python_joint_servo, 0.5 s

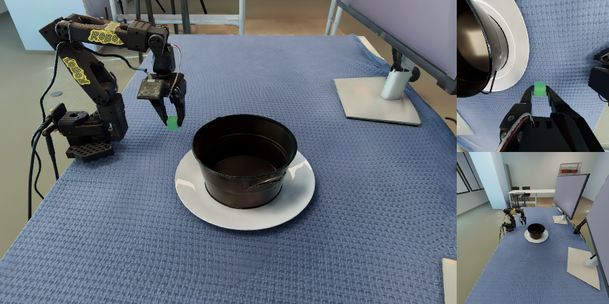R joints -2 -25 38 77 -7, 147 3 71, 1 -3 -100, -99 13 -2, 18. Camera 263 -489 388, -2 78 -63, 100 2 -2
arm.servo_j([-0.032, -0.430, 0.655, 1.347, -0.123])
arm.gripper.move(0.018)

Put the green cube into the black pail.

arm.servo_j([0.113, -0.069, -0.024, 1.612, -0.059])
arm.gripper.move(0.000)
